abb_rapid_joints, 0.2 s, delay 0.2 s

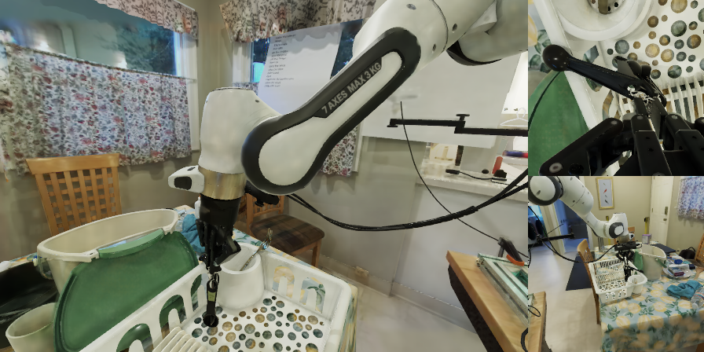R joints 12 42 7 -91 -10 141 -41, 696 213 176, 13 1 -99, -91 39 -11, 12. Camera 456 522 476, 38 -89 -26, -91 -41 4
MoveAbsJ [11.6,41.9,6.7,-91.4,-9.9,140.6,-40.6], vmax, fine, tool0;
g_MoveTo 11.8;

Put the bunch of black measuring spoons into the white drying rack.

MoveAbsJ [5.4,33.6,11.4,-110.1,-11.4,150.6,-58.9], vmax, fine, tool0;
g_MoveTo 0.2;
